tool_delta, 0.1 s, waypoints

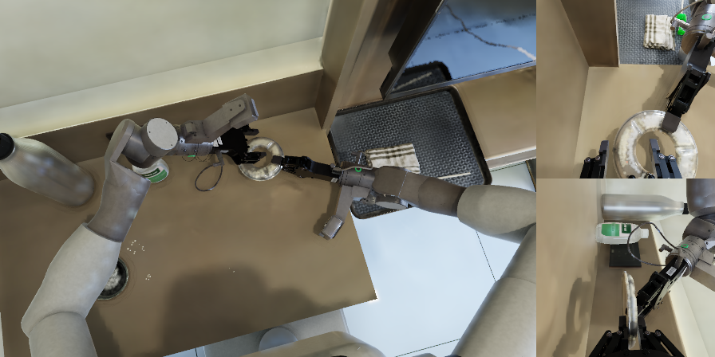R 19 879 273, -97 0 23, 0 -100 0, 11. L -26 871 312, 70 69 21, 30 -1 -96, 48. Camera 1022, 0 97 26, 100 0 0

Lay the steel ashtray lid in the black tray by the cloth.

R498500490500500500489 L513507470500500501501
